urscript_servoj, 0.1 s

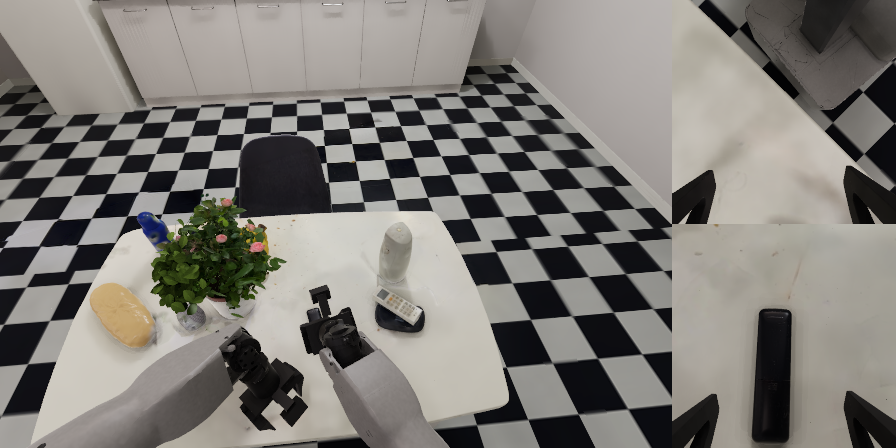R joints 1 0 33 91 -14 -51 -20, 511 89 96, 57 21 -79, 35 -94 0, 78. L joints 10 50 -48 -104 -25 -4 74, 330 171 86, -27 -32 -91, -77 64 0, 78. Torso joints -176. Base. Camera 159 59 876, 66 0 -75, 0 -100 0
servoj([0.0164, 0.0067, 0.5749, 1.5833, -0.2455, -0.8865, -0.3447]) # right
rq_move(34) # right
servoj([0.1706, 0.8725, -0.8342, -1.8168, -0.4325, -0.0777, 1.2918]) # left
rq_move(34) # left
set_torso([-0.176])
set_base([0.000, 0.000, 0.0000])

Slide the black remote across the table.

servoj([0.0164, 0.0067, 0.5749, 1.5808, -0.2455, -0.8839, -0.3447]) # right
servoj([0.1690, 0.8718, -0.8342, -1.8155, -0.4336, -0.0795, 1.2918]) # left
set_torso([-0.177])
